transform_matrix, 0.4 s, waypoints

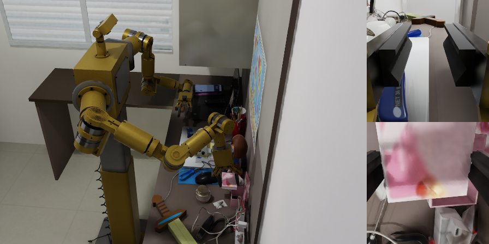R 573 -267 91, 23 0 -97, 97 -1 23, 69. L 296 256 123, 0 -100 -3, -100 0 -1, 29. Camera 485 -1560 1322, -8 82 -56, 100 10 0
right matrix: 0.008 0.973 0.230 0.573 1.000 -0.009 0.004 -0.267 0.006 0.230 -0.973 0.091; gripper: 0.069
left matrix: -0.008 -1.000 -0.002 0.296 -0.032 0.002 -0.999 0.256 0.999 -0.008 -0.032 0.123; gripper: 0.029

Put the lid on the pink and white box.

right matrix: -0.015 0.972 0.234 0.592 1.000 0.011 0.019 -0.288 0.015 0.234 -0.972 0.085; gripper: 0.066
left matrix: -0.009 -1.000 -0.001 0.297 -0.033 0.001 -0.999 0.256 0.999 -0.009 -0.033 0.123; gripper: 0.030
